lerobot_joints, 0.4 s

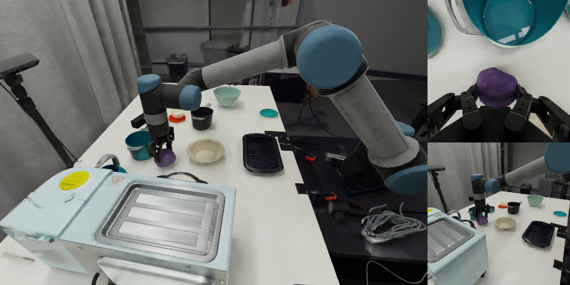R joints -192 -44 66 -111 -90 12, 778 -33 54, -1 0 -100, -41 -91 0, 61. Camera 575 564 564, 1 -80 -60, -100 -1 0
{"j1.pos": -192.3, "j2.pos": -43.7, "j3.pos": 65.7, "j4.pos": -111.2, "j5.pos": -89.9, "j6.pos": 11.6, "grip.pos": 72}

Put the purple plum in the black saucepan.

{"j1.pos": -192.4, "j2.pos": -45.1, "j3.pos": 64.4, "j4.pos": -109.0, "j5.pos": -89.9, "j6.pos": 11.9, "grip.pos": 25}
